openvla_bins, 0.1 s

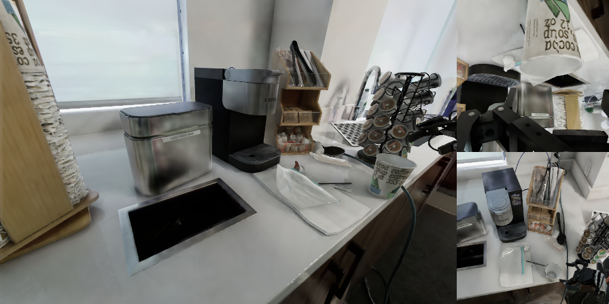R 511 -17 486, -83 48 26, -7 38 -92, 88. Camera 329, 4 -91 -42

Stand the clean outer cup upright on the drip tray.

129 130 129 130 127 131 254
